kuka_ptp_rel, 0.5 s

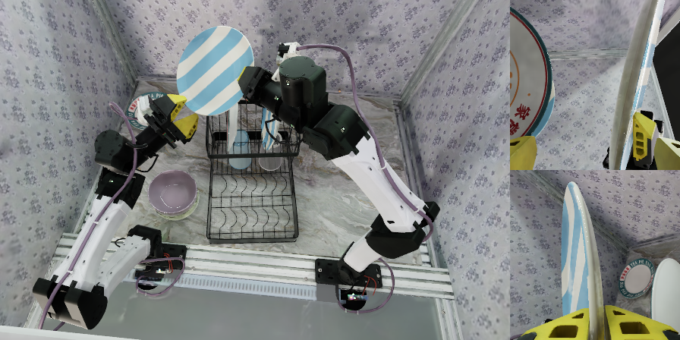R joints 55 91 120 -41 13 50, 284 34 500, 74 64 -21, 33 -61 -72, 5. L joints -10 41 41 17 35 -101, 252 170 413, 70 -68 24, -16 18 97, 66. Camera -195 -22 947, 49 3 -87, 9 -100 1

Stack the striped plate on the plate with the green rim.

R: GRIP(0.0)
L: PTP_REL {A1 -3.00, A2 3.36, A3 1.90, A4 0.92, A5 -2.76, A6 1.13}
L: GRIP(67.0)
